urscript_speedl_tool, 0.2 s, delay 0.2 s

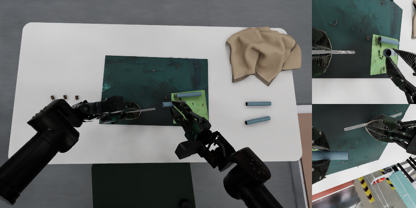R 107 766 132, -52 48 71, 23 -72 66, 17. L -30 827 117, 70 71 11, 15 0 -99, 6. Camera 850, 5 98 17, 100 -5 0

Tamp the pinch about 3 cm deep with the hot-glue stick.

speedl(in_tool([0.000, 0.000, 0.000, 0.00, 0.00, 0.00]), a=5) # right
rq_move(226) # right
speedl(in_tool([-0.001, -0.001, -0.001, 0.00, 0.00, 0.00]), a=5) # left
rq_move(255) # left
